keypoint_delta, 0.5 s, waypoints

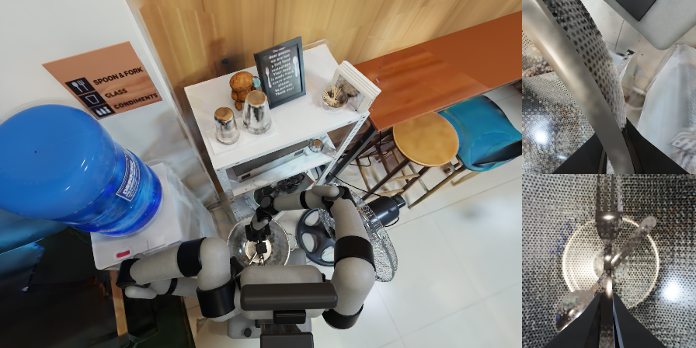R 2 1192 149, 5 92 -39, -98 -2 -18, 9. L -100 1224 56, 20 91 36, -74 38 -55, 11. Camera 680, 1 93 36, 100 -1 0

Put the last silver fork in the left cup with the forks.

R612411544393501521414492545 L500500500508496506492504494
